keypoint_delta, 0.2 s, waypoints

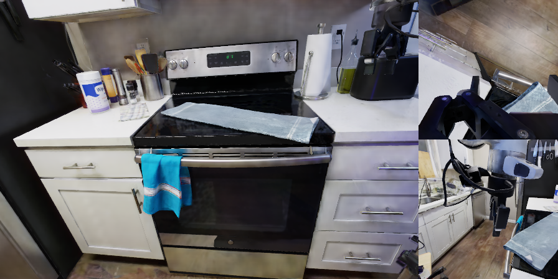R 449 121 566, -6 98 -17, -92 -12 -38, 79. Camera 325, -3 45 89, 100 8 0

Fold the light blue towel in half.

R477501513499497489498507537
